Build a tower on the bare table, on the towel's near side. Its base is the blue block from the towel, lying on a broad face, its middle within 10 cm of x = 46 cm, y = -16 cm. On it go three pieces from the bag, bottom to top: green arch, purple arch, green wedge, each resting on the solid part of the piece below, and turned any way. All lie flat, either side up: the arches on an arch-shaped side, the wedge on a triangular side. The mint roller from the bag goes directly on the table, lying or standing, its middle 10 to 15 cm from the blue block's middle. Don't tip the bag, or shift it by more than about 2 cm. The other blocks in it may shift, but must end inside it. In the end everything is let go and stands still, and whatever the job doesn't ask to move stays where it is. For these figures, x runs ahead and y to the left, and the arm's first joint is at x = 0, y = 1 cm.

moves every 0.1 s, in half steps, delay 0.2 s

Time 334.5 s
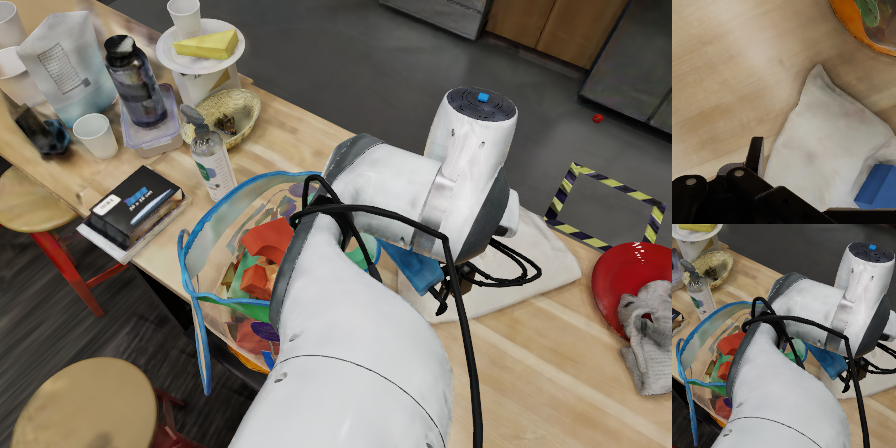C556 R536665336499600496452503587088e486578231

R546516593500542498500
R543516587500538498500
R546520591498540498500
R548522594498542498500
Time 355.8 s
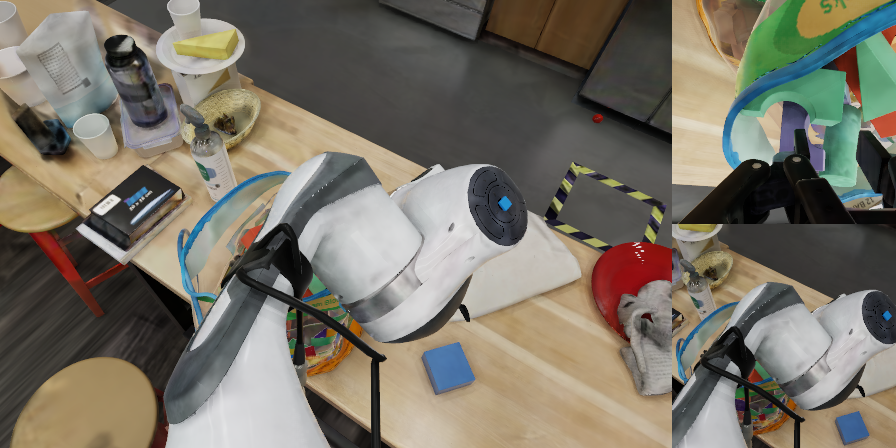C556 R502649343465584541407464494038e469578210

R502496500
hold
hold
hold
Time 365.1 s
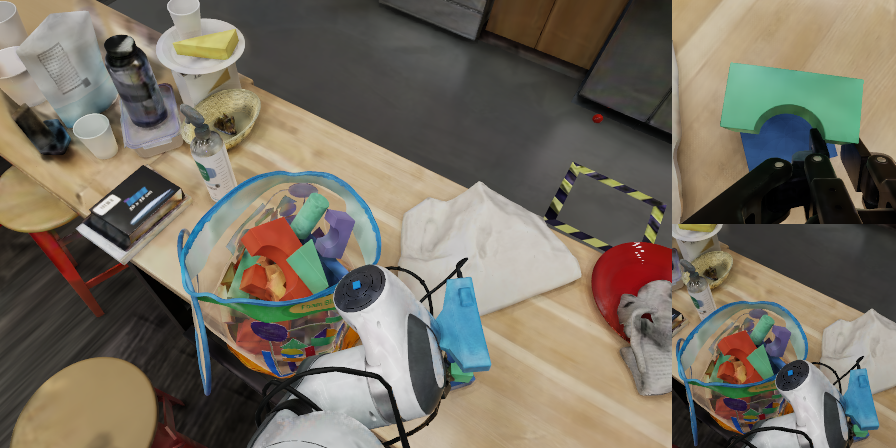C556 R548701306548588495500494400018e477577220

R482532500505498503490
R482532500505498503490
R482534500505498503490
R482536500505496505490
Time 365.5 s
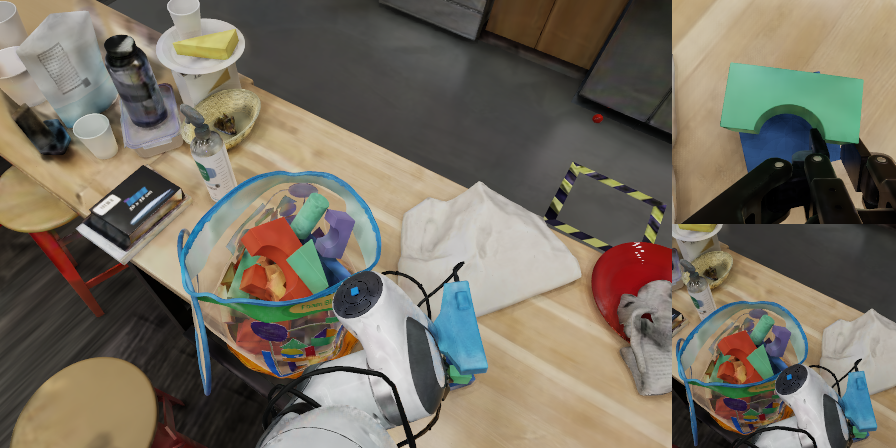C556 R548704306548587495501494400018e478577222

R482532500505496505490
R480526498505498505490
R480520498505498505490
R480516500505498503490
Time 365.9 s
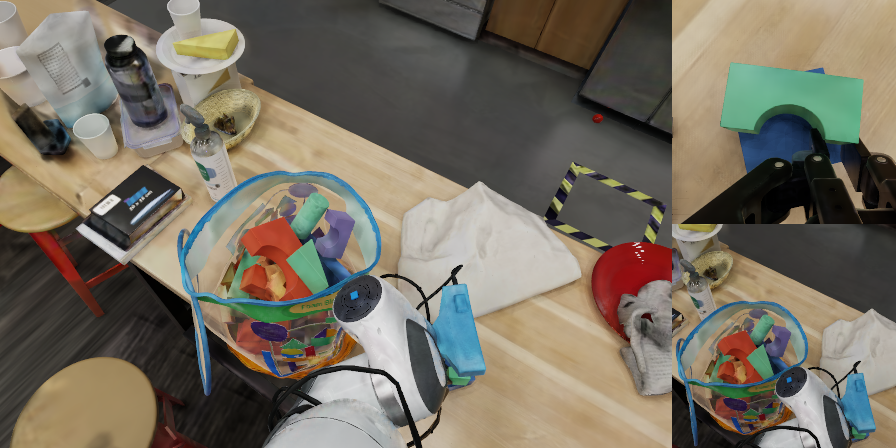C556 R548706306548587496501494400018e480577224

R480514500505498503490
R480514500505496503490
R484512497
R491508496
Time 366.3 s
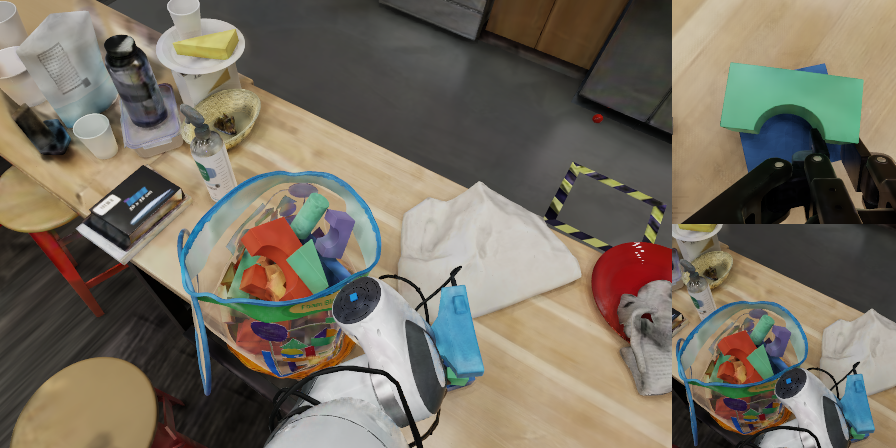C556 R547707306548588496501495400018e480577225

R496502497
hold
R498498498
R498498498
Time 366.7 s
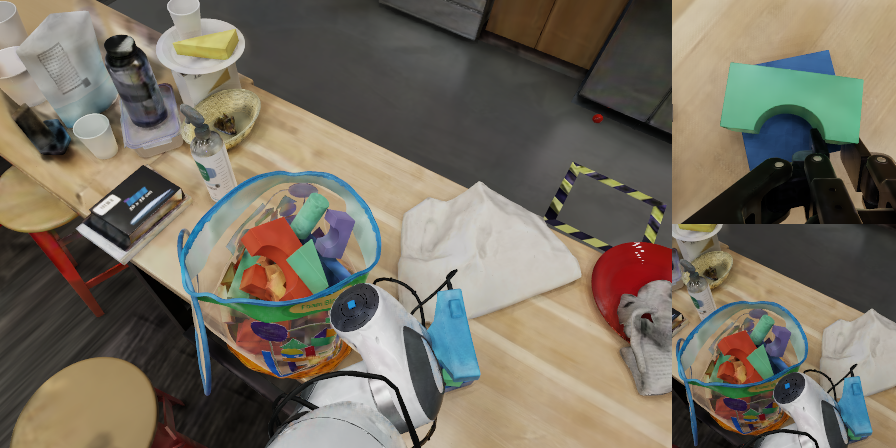C556 R546709306547588498502497400018e480577225

R498496498
R498496498
R498496498
hold
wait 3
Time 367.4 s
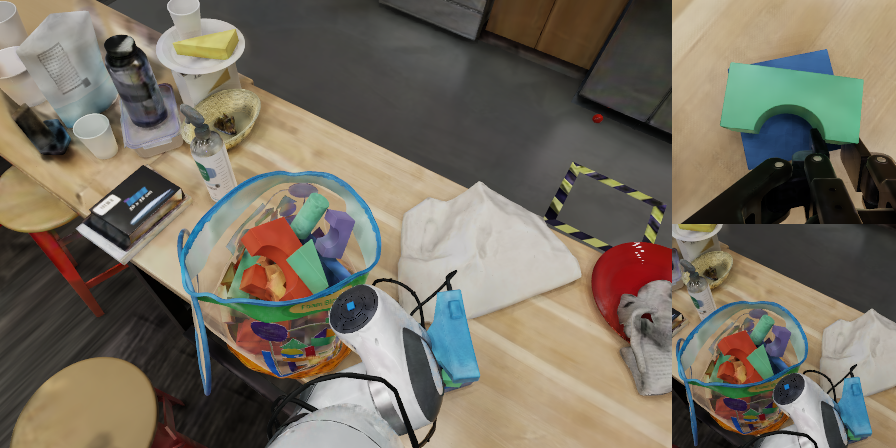C556 R546709306547588498502497400018e480577224

hold
hold
R500498502500500500519
R500498502500500500519
R500474502500500500519
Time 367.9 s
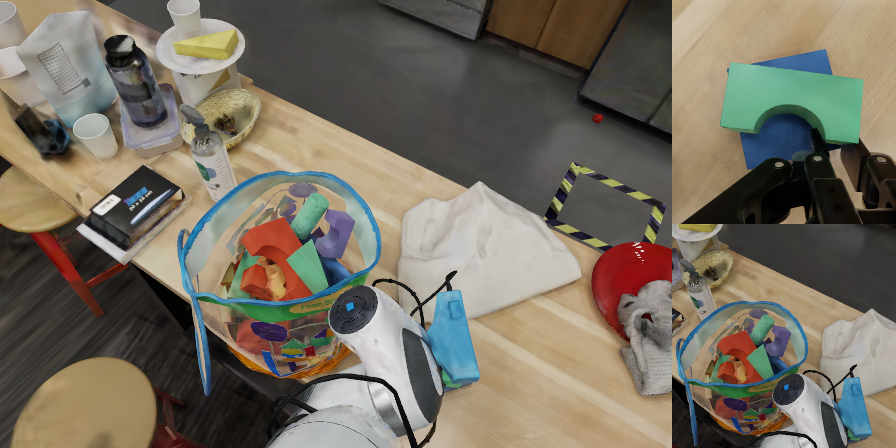C556 R546709305547588498502497400018e479577224

R500450502498500502512
R500410500
R500376498498502502500
R493354505508506510500
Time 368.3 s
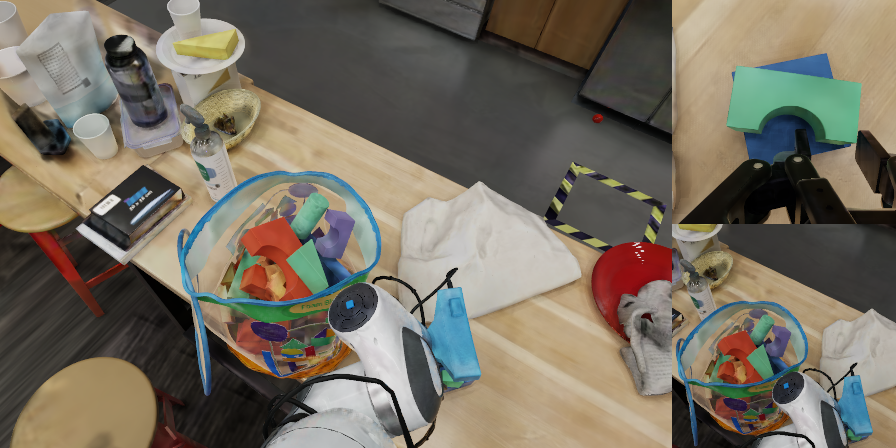C556 R546705306547588499503497400037e478577221

R486344507517512518500
R477348512525516526500
R474354515530520531500
R465366521533520536500
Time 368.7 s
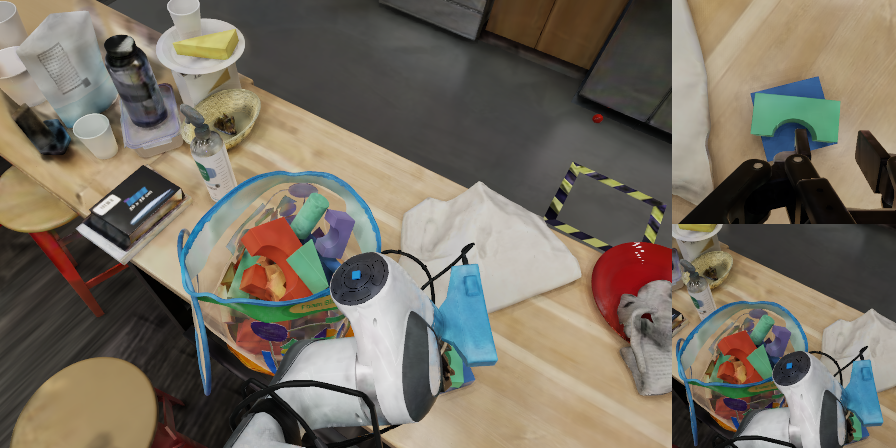C556 R545685308544590502498503400037e470578209

R460376526535520538500
R449392538535520540500
R441404547535520540500
R433426555531520537500
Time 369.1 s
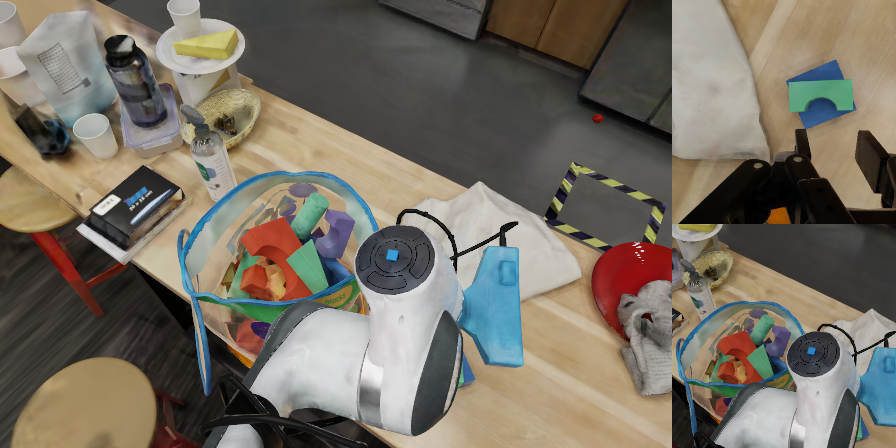C556 R540664311532593515485521403037e467581196

R430440559529520537500
R440458551522518531500
R439466555522518531500
R437470558524518530500
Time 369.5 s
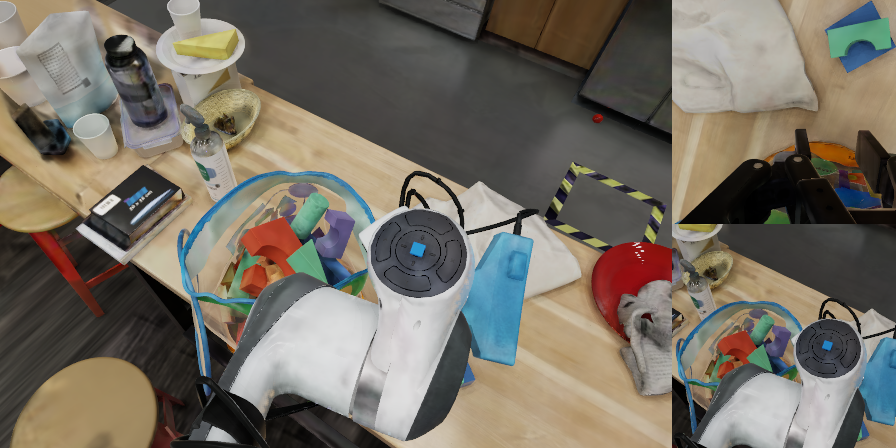C556 R531652318520593530472535410037e468583190

R438472561525518528500
R435476566525518528500
R430478569525518528500
R430482569525518528500
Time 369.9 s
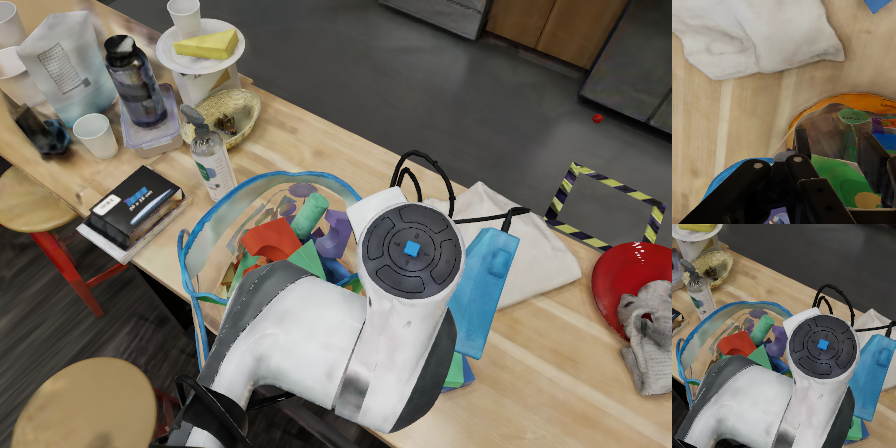C556 R522648326512591540460541418037e469583189

R428488573525518528500
R428492573525518528500
R429496573525518526500
R440510573520516523500
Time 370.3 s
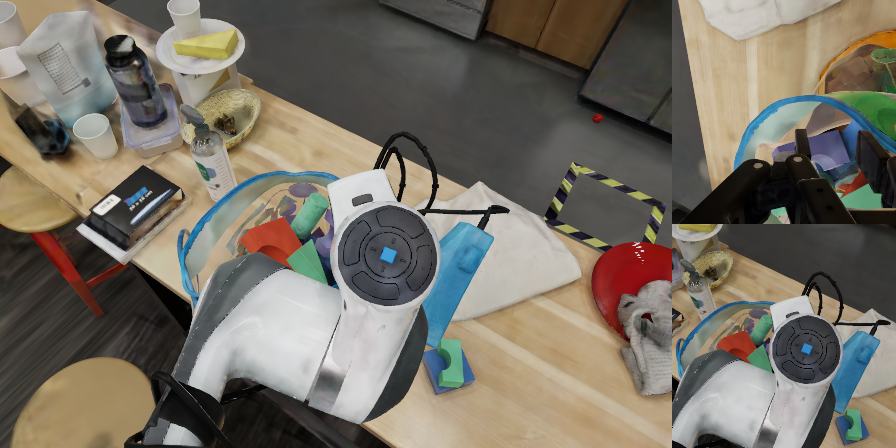C556 R511643335505586551449546427037e471583188

R453520570516512520500
R464526564511510517500
R474528558509508516500
R479524551505508513500
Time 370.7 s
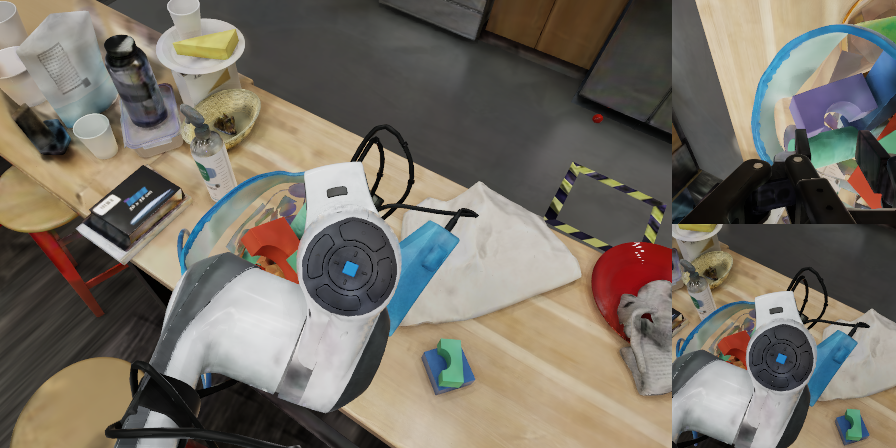C556 R502643343501580560440549436037e472583190

R485520542504506511500
R491520535502504509500
R493520531503504507500
R495522532501504506500
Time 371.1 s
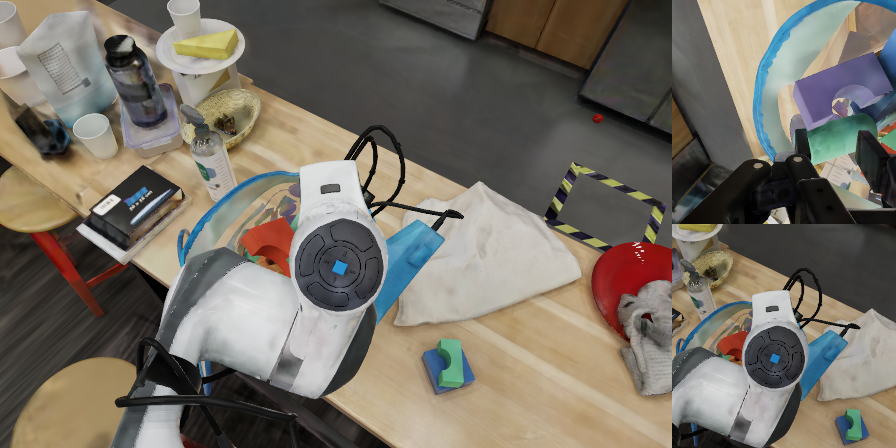C556 R499645348500578563437549440037e474581194

R496524530501502506500
R496524530501502506500
R496522528
R497518524
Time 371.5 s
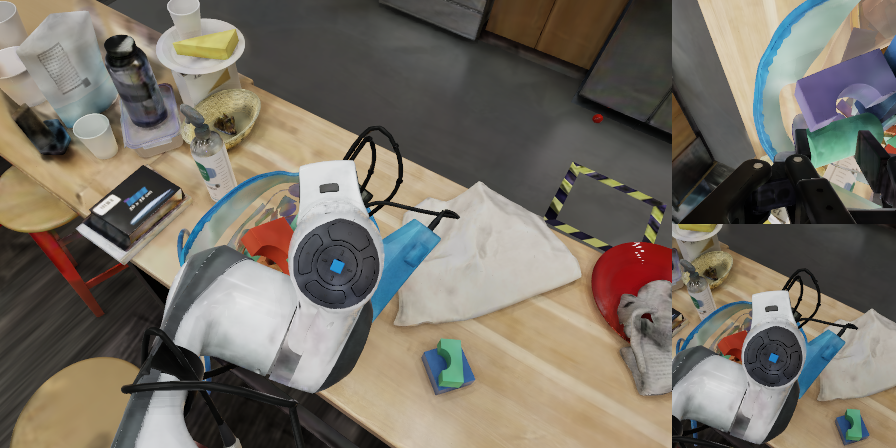C556 R499647350500577564436549441037e474580196

R498514520
R498510518
R498508518
R499506516
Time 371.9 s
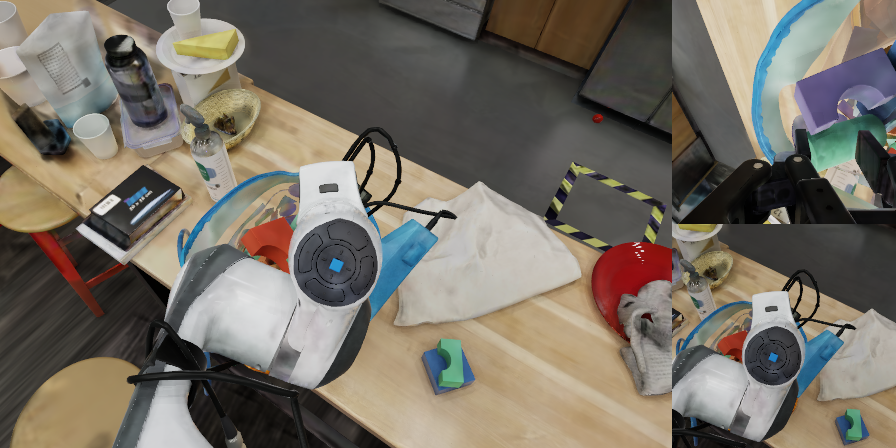C556 R498648351499577564435548441037e475580198

R501504515
R502500511
R503496507
R502496502
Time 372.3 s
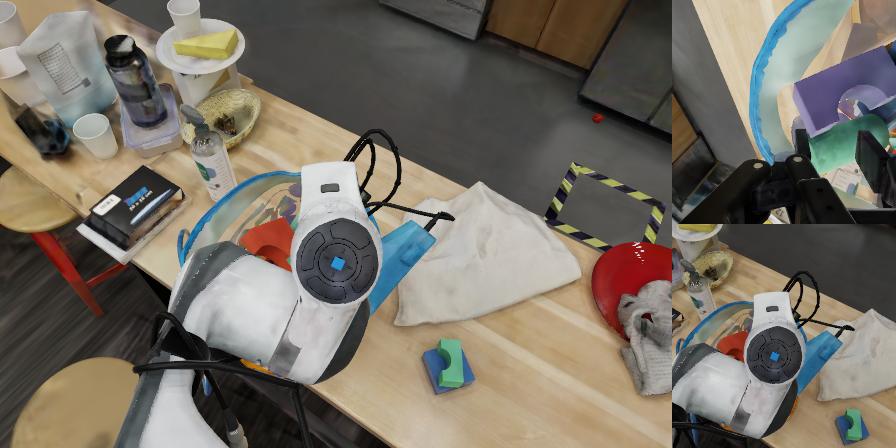C556 R498650353498577564434547441037e476579200

R502496500
hold
hold
hold
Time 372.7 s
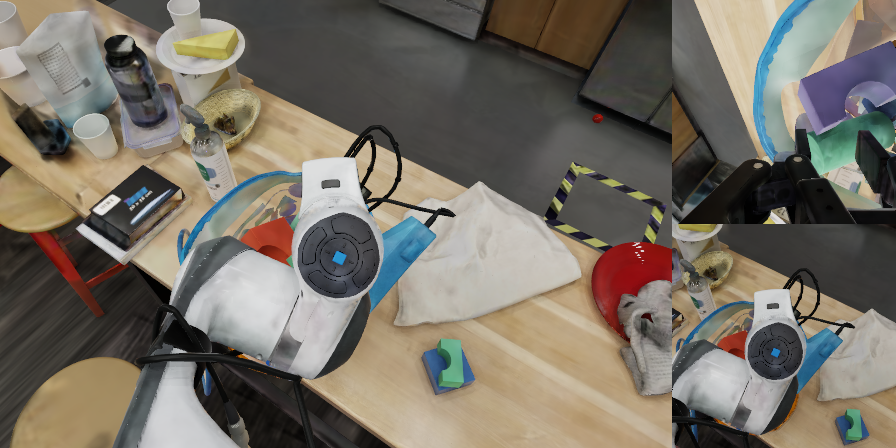C556 R498649354498577564434547441037e476579201

hold
hold
hold
hold
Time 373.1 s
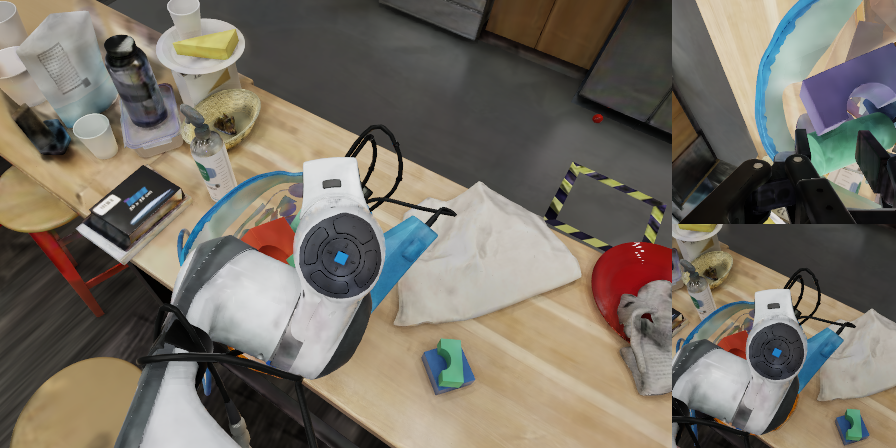C556 R498649354498577564434547441037e476579201

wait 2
R499510506
R499520514
R500528520
R502532527
R504526529
R504520528
R503512523
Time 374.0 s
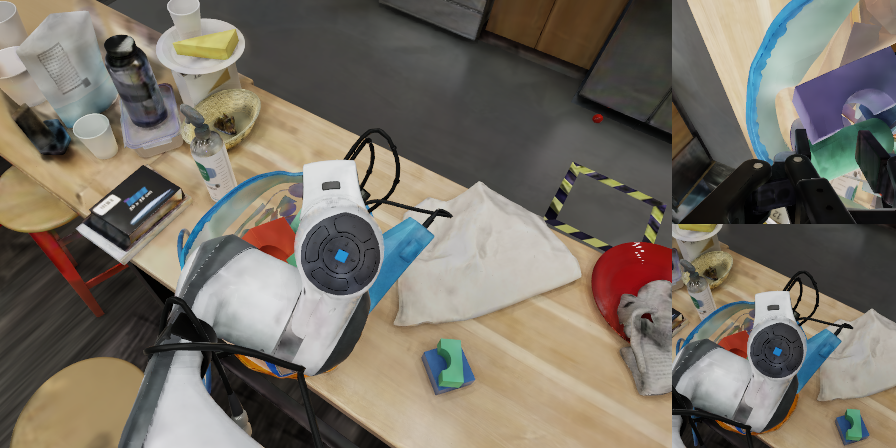C556 R498653355497578563434546440037e477578204

R504506521
R503500517
R503498513
R504496511
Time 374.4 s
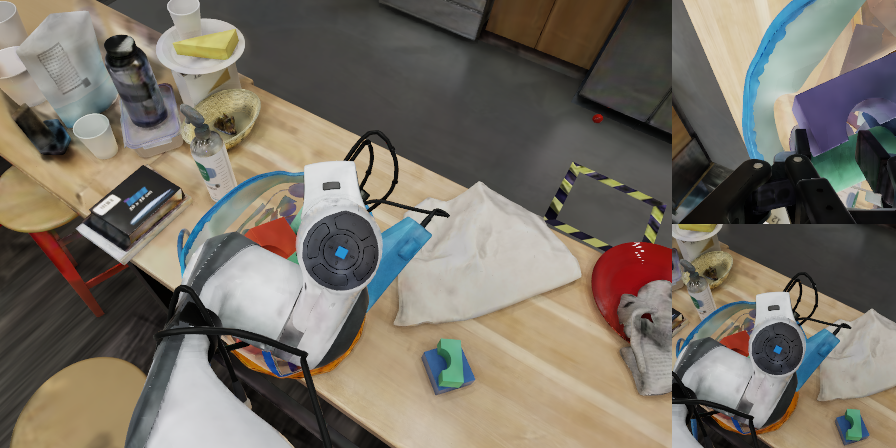C556 R498656357497578563434546440037e478578207

R504496511
R504496511502500498463
R502496509502500498463
R503498507502500498466
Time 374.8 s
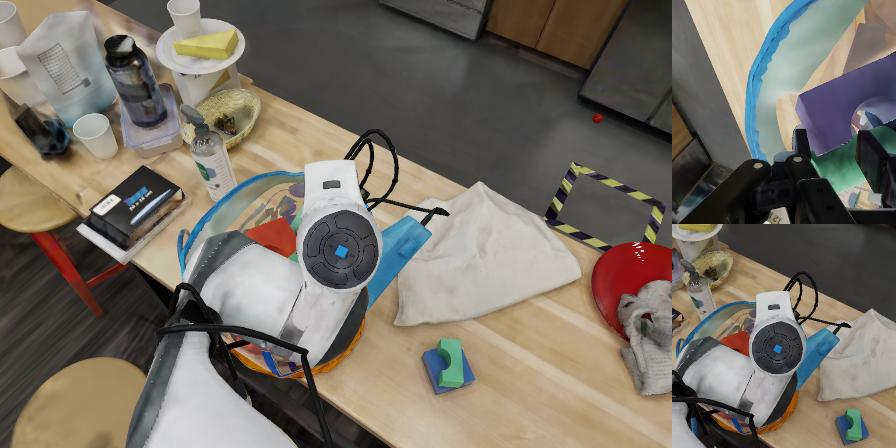C556 R498655358498578563434546440036e478578208

R501498504500500498475
R505484507500500500480
R509468514500500500480
R514452521500500500480
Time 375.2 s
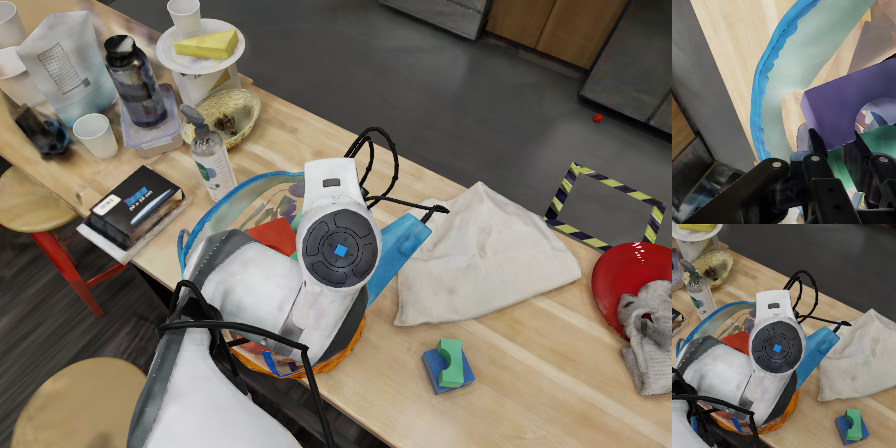C556 R498655359498577564435547441020e478578208

R518444522
R517452518
R518460514494500499490
R515478505492500498490
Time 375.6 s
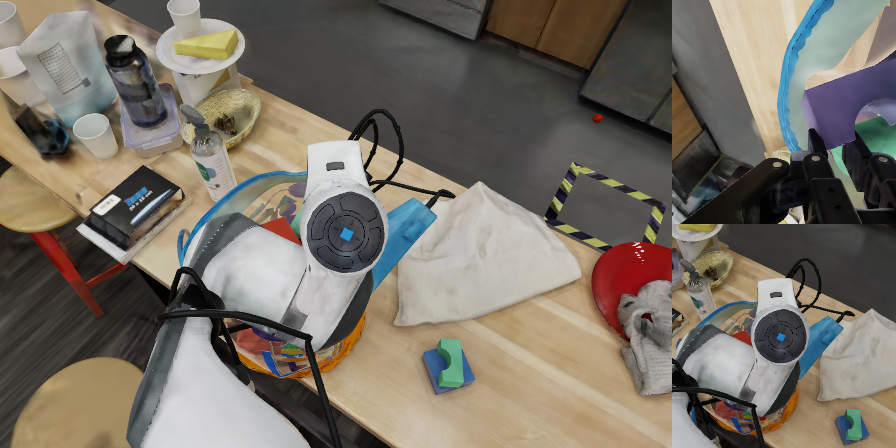C556 R499648363497575566434548442020e478578209

R513492499493500496490
R511500494493502496490
R510504492493502496490
R510504490493502496490
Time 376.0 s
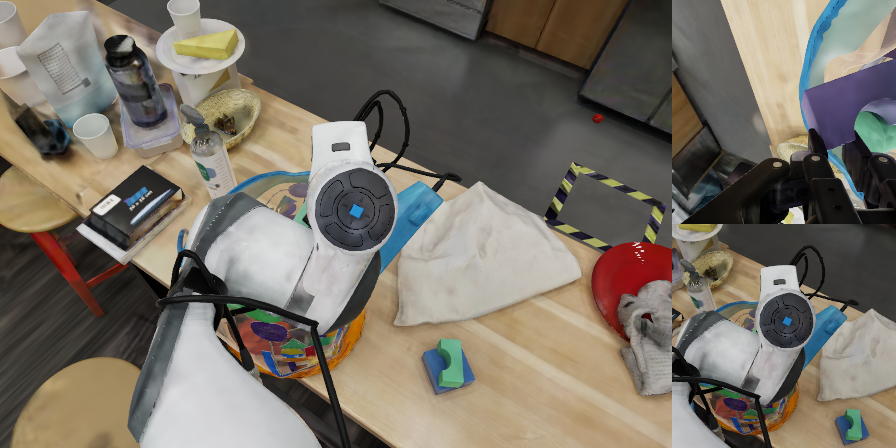C556 R500644365496575566434548442020e479577210

R508502489493502496490
R506500491494502499490
R501500494
R499500496
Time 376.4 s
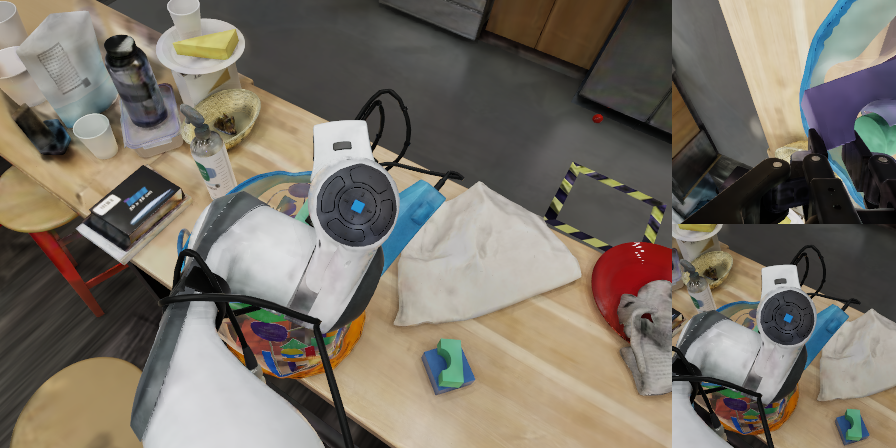C556 R501644364497576565435548441019e479577210

R496500497
R496500497
hold
hold
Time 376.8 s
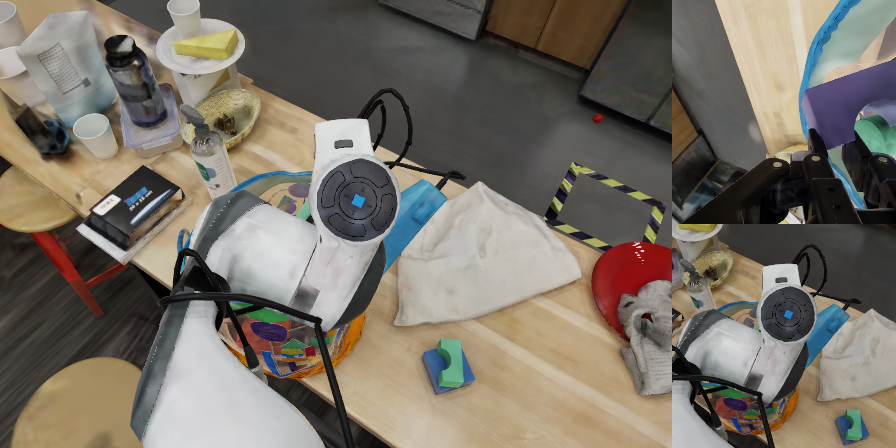C556 R502644364498577563435547441019e478577210

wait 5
R506478491498504502490
R511456486497510504490
R526450473492522511490
R539452461487532516490
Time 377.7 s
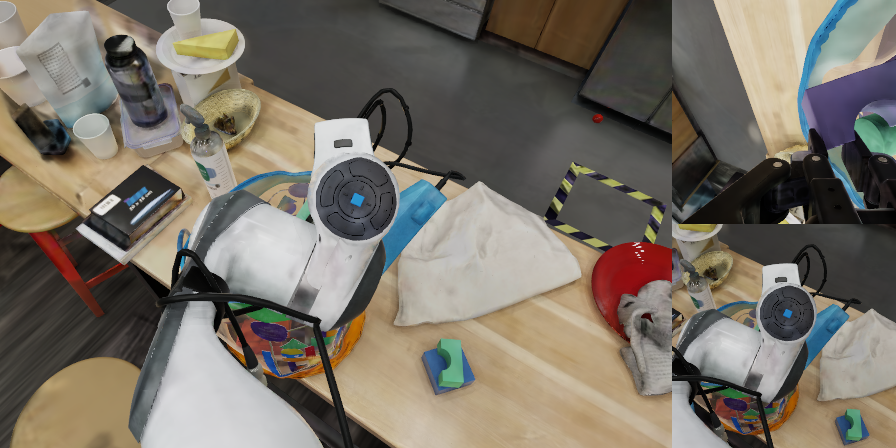C556 R502643363498578563434546441019e478577210

R549466453484540519490
R553476452484542519490
R551484451481544521490
R551488453481544521490
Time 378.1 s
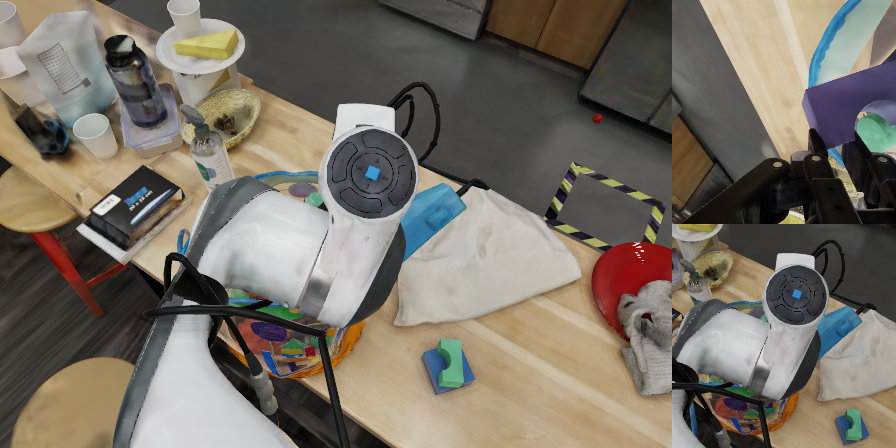C556 R508637357502582558422537450019e475578206

R550488455481544521490
R550488457483544521490
R548490457483544521490
R547492459481544521490
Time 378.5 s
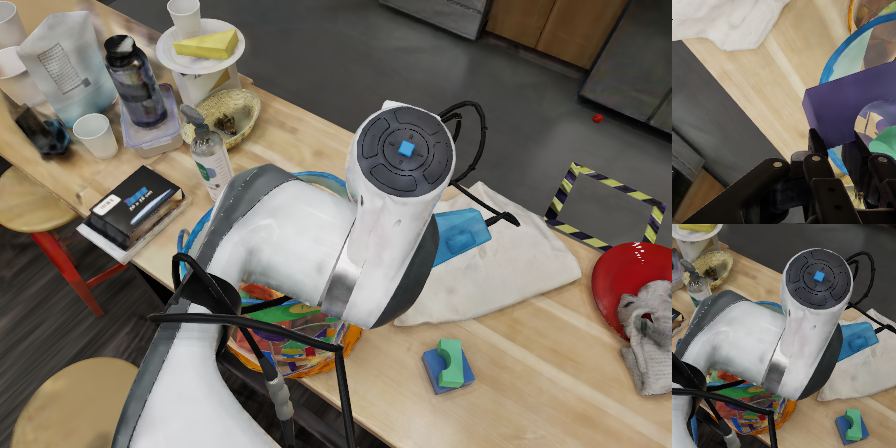C556 R516635349505587548409523467019e472579205

R545496460481544521490
R544500464481544521490
R543508468481544523490
R545514473481544523490
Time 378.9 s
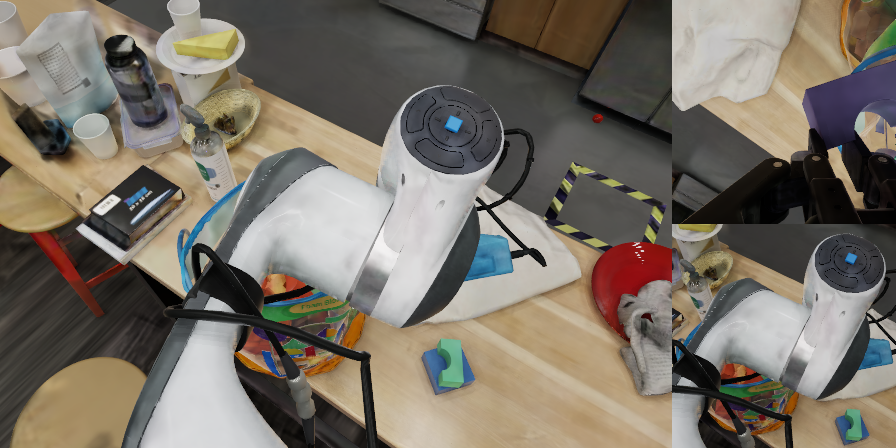C556 R524634340505592538401510488019e471579205

R544522476481544523490
R545526481481544523490
R543532482481544523490
R543534482481544523490
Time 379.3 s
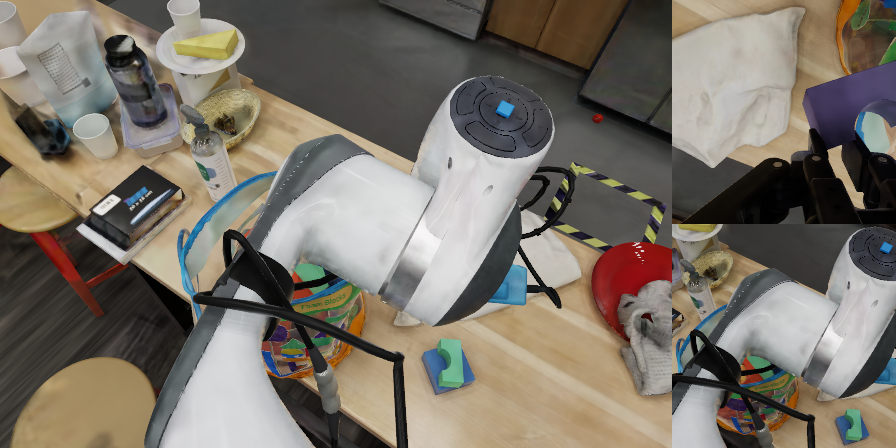C556 R530636333503596528401499512019e471578208

R542538484483542523490
R542542484483542523490
R540546484482542525490
R538548485482544525490
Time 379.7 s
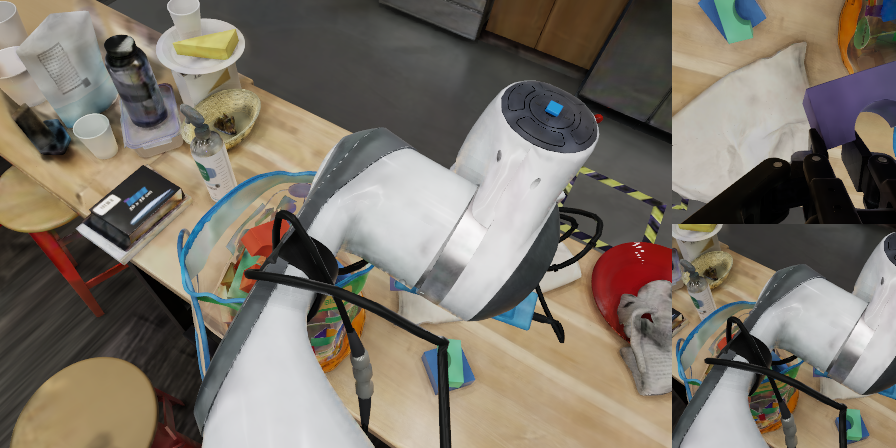C556 R536641327498598519407491535019e473578212

R535552489482544525490
R533556491482544525490
R530560492482544527490
R528562494484544527490
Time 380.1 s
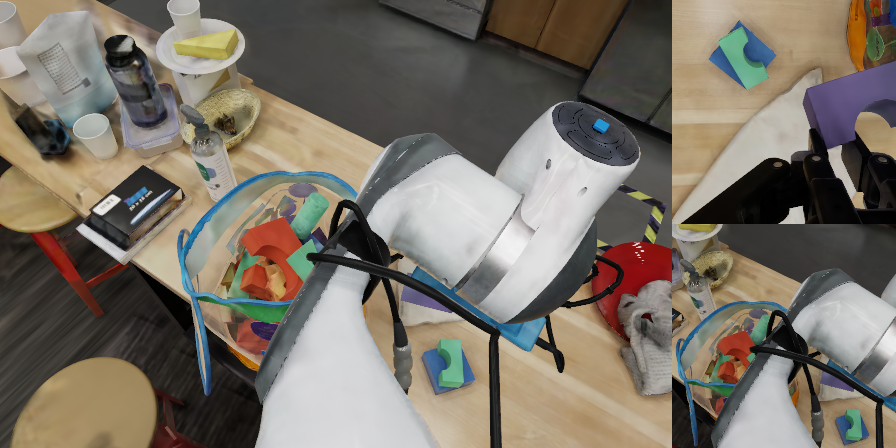C556 R542649321491599510419487557019e477577217

R528562496486544528490
R525562497486544528490
R523562497486544530490
R523562499486546530490
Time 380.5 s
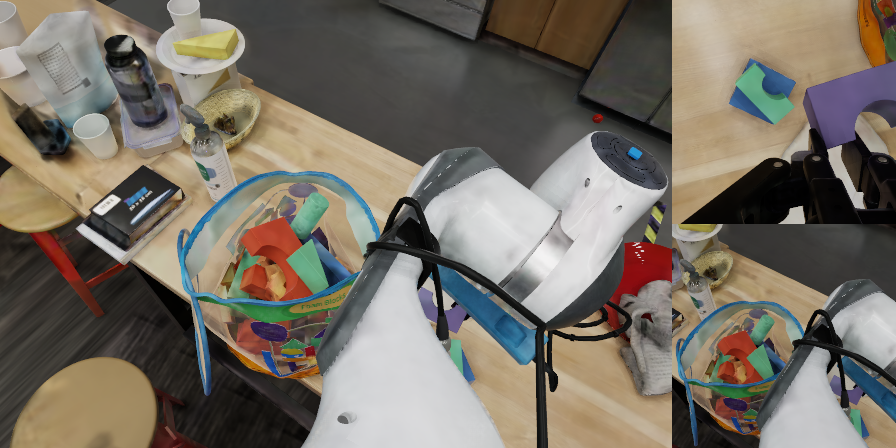C556 R546658316483598503436487576019e482577222

R523564499488546530490
R524564501488546530490
R525564499488546528490
R525564499486546528490
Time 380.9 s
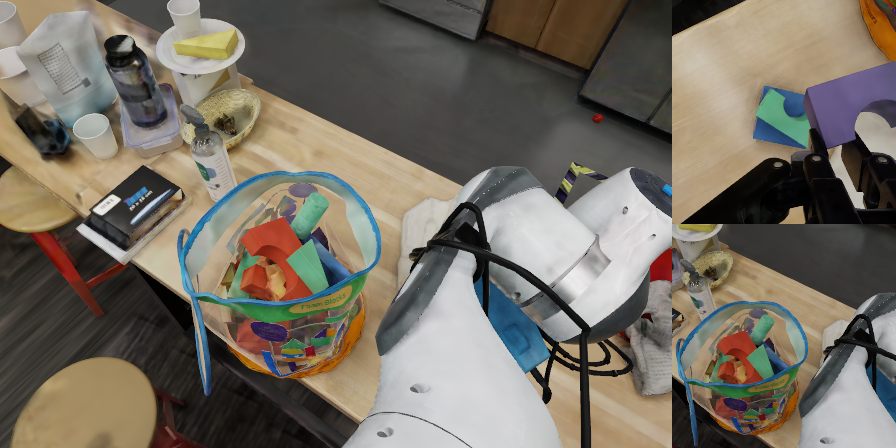C556 R550668312472596499457488590019e488578227

R525564499486546528490
R525564499486546528490
R526568501486546528490
R526570501488546528490
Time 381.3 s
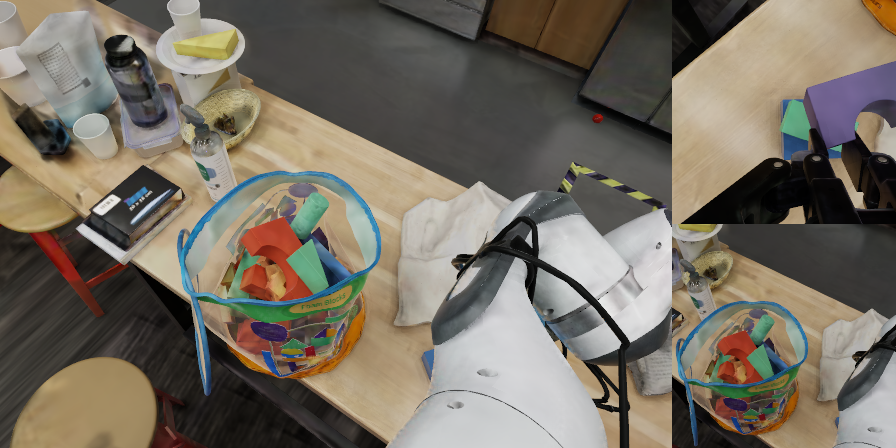C556 R554677307461592498480493598019e495579232

R518552510492532521490
R512550513497524516490
R506544520498516512490
R504544521500514510490
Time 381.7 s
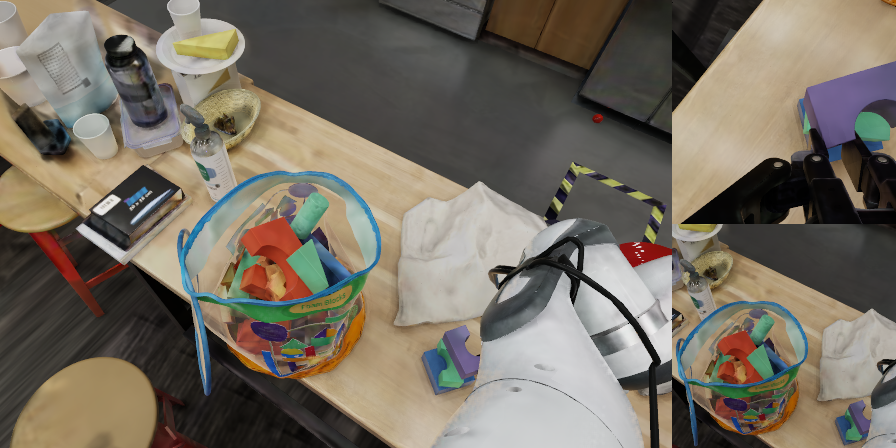C556 R558686304452588500500500600019e502581236

R506542522502512509490
R508540522503512507490
R510532522503510505490
R510528522505508503490
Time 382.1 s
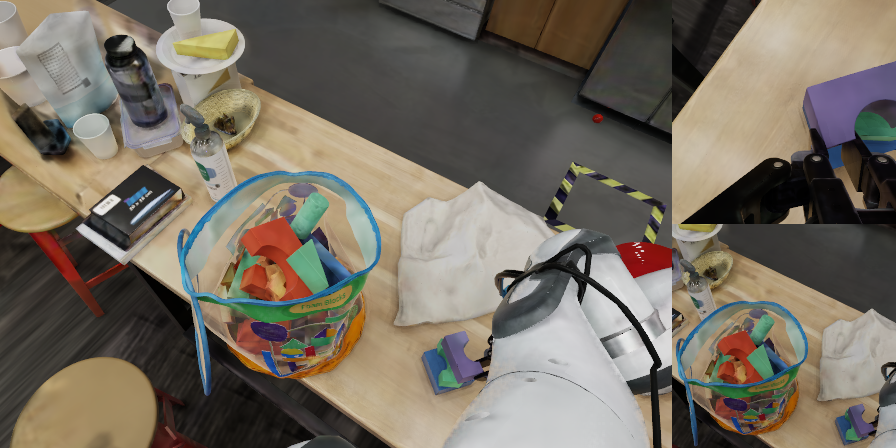C556 R558691303448586500505503600019e505583238

R509528524506506501490
R509528524506506501490
R507532524506504501490
R505534524506504501490
